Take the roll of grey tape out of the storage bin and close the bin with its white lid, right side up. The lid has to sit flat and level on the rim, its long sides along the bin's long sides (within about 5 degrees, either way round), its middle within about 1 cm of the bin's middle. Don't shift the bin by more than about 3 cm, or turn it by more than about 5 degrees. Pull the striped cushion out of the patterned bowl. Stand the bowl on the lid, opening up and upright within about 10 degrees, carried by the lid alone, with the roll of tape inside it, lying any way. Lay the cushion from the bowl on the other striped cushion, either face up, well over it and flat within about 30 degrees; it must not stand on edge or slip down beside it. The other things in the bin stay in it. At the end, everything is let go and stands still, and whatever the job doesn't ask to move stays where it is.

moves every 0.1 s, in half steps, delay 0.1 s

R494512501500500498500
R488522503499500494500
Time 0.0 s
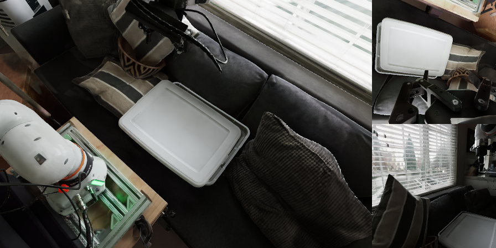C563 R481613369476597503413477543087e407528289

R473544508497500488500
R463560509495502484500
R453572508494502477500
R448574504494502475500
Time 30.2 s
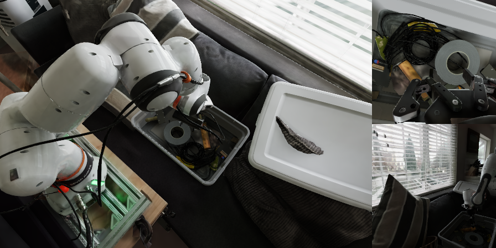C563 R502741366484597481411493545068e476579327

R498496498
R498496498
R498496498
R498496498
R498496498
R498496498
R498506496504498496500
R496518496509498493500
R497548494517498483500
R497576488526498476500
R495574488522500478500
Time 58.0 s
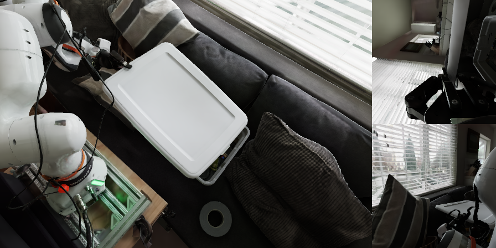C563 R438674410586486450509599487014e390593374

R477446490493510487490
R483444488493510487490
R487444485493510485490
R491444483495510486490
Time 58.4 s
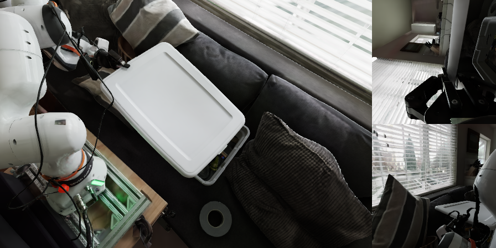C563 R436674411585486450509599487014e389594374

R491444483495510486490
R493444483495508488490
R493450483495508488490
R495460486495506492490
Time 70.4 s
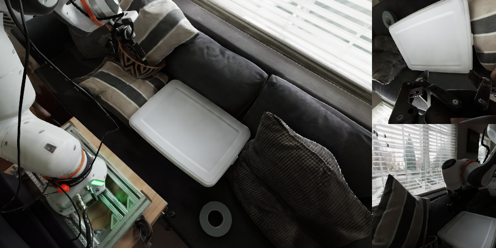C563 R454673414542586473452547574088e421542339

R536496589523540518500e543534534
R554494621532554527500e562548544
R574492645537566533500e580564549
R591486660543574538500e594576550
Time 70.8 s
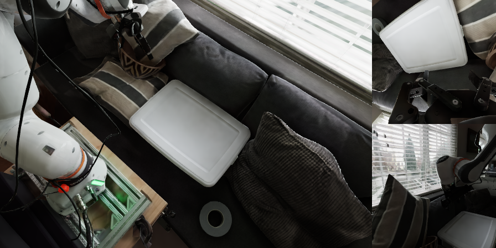C563 R461671425531592477462534586088e425545342

R608480668547580542500e604588547
R626470667550582544500e609596541
R641462657552580547500e610600534
R648452641552578545500e604600523
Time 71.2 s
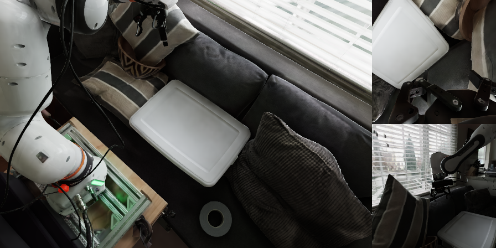C563 R480666446508599494493507600088e438554346

R648448619551570542500e595596516
R634448598545562538500e583588511
R608454578537550531500e566578508
R569466562526536524500e545560508
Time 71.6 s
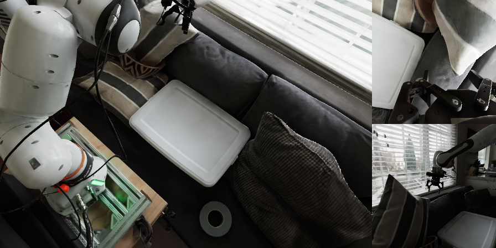C563 R505658459493598518526484595088e451564347

R526480548517524517500e527544510
R497488540509514515500
R481492531505510512500
R480492524505508512500
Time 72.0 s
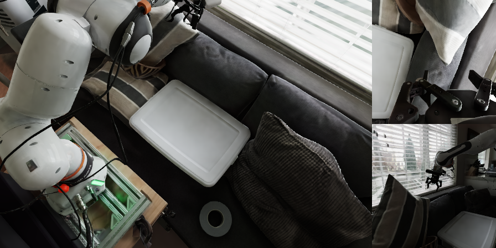C563 R513656464491596527536478591088e456569347

R483492517503506510500
R485492515503506510500
R487494509501504508500
R492496503499502506500
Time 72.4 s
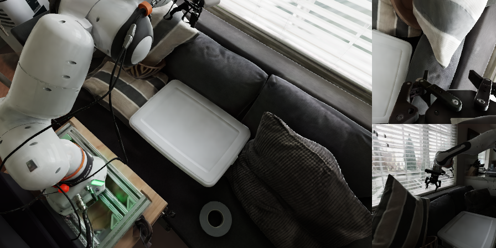C563 R511655466489595528538478590088e456570347

R496498500
hold
hold
hold
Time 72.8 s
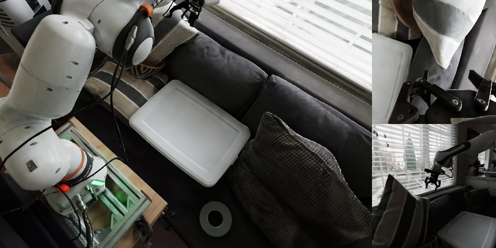C563 R511655466488595528540478589088e456571348

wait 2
R496514504
R493526509
R488552519
R485574531500498498500
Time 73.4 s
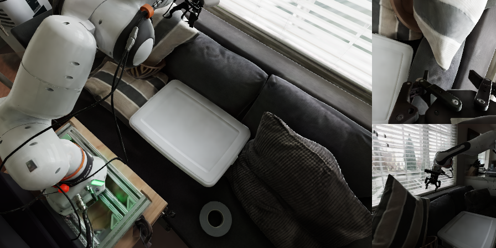C563 R510656466486595528540479589088e457572348

R489578537
R490586543502496496500
R494588544503496494500
R503568536503498492500
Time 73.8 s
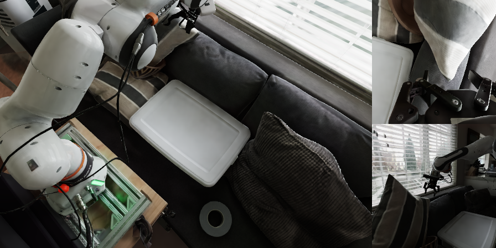C563 R506668470483595527540481590088e457578351

R507564535503498490500
R509562531501498488500
R510552527501496488500
R512546523499496488500
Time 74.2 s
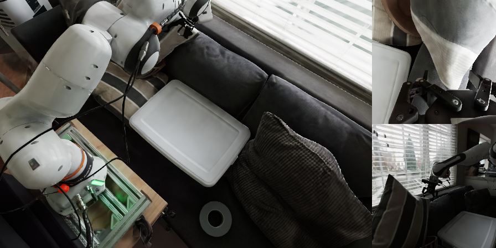C563 R504678473482594528540481590088e458586354

R515530517499496486500
R517516514499496486500
R517506510499496486460
R517502508499496486460
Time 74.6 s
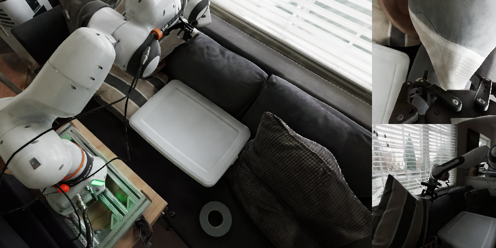C563 R504682475481594529540481590087e458590356

R516504505499496486460
R514506503499496488460
R510506503499496490460
R504506500499498494460
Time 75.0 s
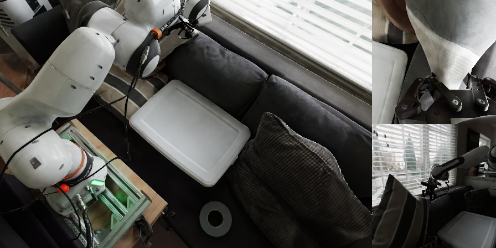C563 R505681476485595529539479590053e457591357

R500506500498498496460
R496506500500500498460
R494504501500500500466
R492502503502500502473
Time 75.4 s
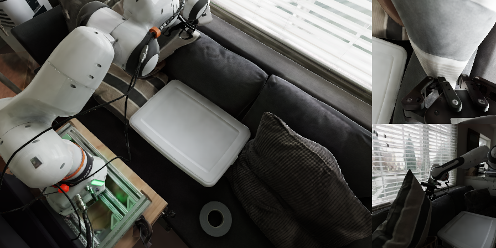C563 R507682475487595528537479590027e457591357

R492500503502500502474
R492500503502500502475
R492500503502500502475
R492500503
R492500503
R492498503
R492498503
R492488503
R490476501
R486446501
R484416499
R476382496
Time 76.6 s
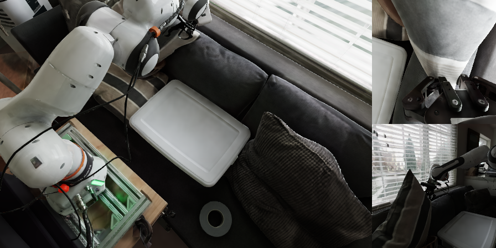C563 R506681476487595528537478590025e456590357

R473356488
R466340475
R459332462496506504490
R452330452494506503490
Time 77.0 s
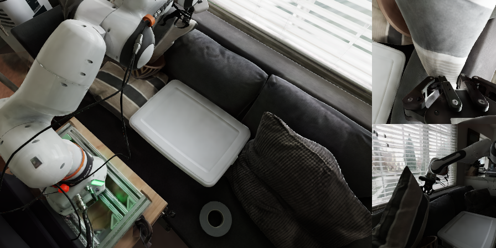C563 R500666479488595530534476591024e454581355

R466372451494508505490
R462374447494508505490
R461372444495508506490
R453358444495506506490
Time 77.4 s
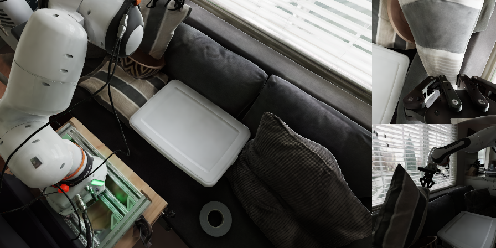C563 R493649478488595530534476591023e449568351

R445342443495506506490
R462374447495506506490
R460372446495508506490
R456372448495508506490
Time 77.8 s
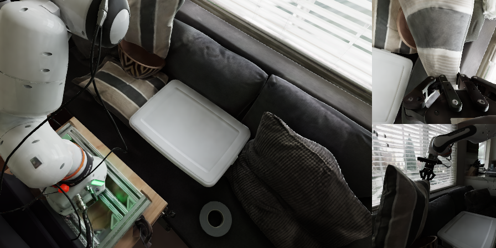C563 R484632475488595529534476591022e444558346

R448358453495508506490
R439342457498508504490
R434334456498506504490
R455372462498506504490
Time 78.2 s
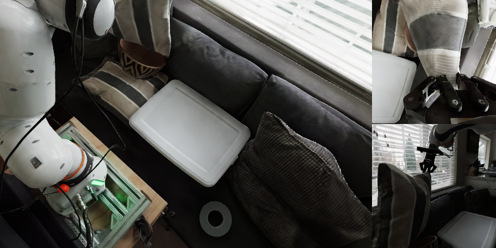C563 R474616473487595528535478591021e440551342

R455376462498506504490
R451374466498508504490
R445360465500508504490
R437342466499506506490
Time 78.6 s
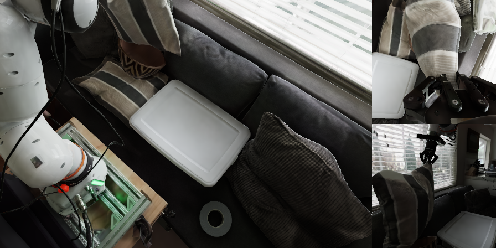C563 R466601470488595528535478591021e434546338

R456370470499506506490
R465364463499506506490
R473360460499506506490
R480348452499506506490
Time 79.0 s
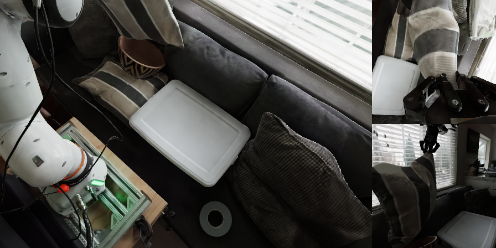C563 R458587468489595528535478591021e430542336

R485336446501506506490
R490356453501506506490
R495382459501506506490
R500422472501506506490
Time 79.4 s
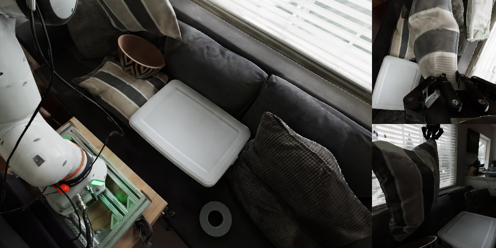C563 R454570462489595528535478591021e428541335

R504450480499504506490
R505466486499504506490
R507470489499504506490
R509468489501506506490
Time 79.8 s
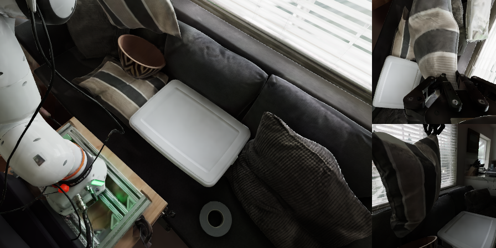C563 R453564460488595527535478591021e428541336

R509468489501506506490
R509468491502504504490
R509472493
R506480497
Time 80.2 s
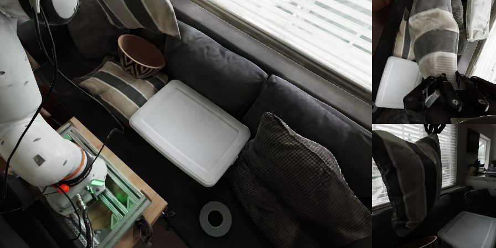C563 R453562459488596527537479591021e428542336

R504490500
hold
hold
hold
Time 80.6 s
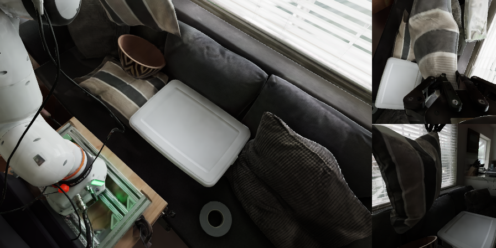C563 R454559459487595528537479590021e429542337

hold
hold
hold
hold
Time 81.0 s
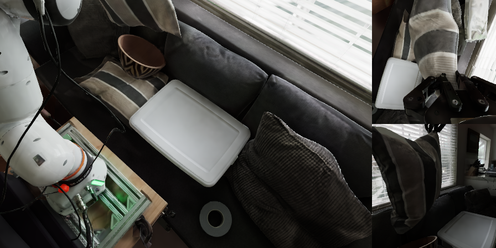C563 R454560459486595528537479590021e429542336

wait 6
R509500487502502498490
R520502476504502496490
R540506453507504493490
R556510433509504489490
R563516419509504485490
R566520409508504483490
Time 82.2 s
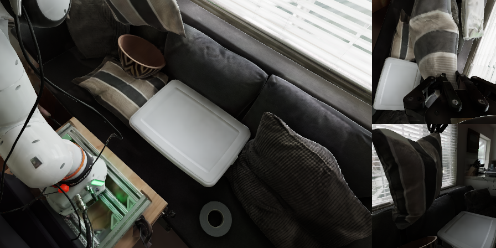C563 R459559455488594532540475588021e427538330

R564524405508504483490
R560526405508502483490
R545524426507502487490
R547522426507502485490
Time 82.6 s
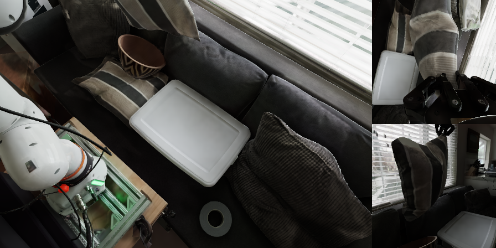C563 R469560444494593536541469586021e421532318

R548522428509502485490
R555520422509502485490
R546518434507500487490
R548516430507500485490
